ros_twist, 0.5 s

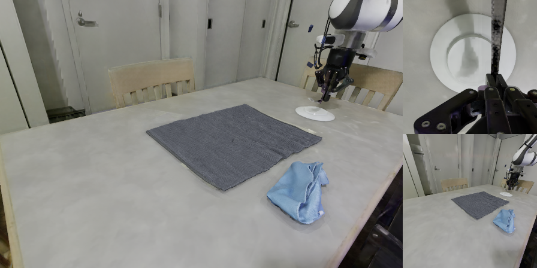R 495 -338 73, 2 5 -100, -98 19 -1, 7. Camera 207 511 325, 65 -59 -48, -65 -76 5

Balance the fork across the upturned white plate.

twist: {linear: {x: 0.019, y: -0.017, z: -0.029}, angular: {x: 0.00, y: 0.00, z: 0.20}}
gripper: {position: 0.000}
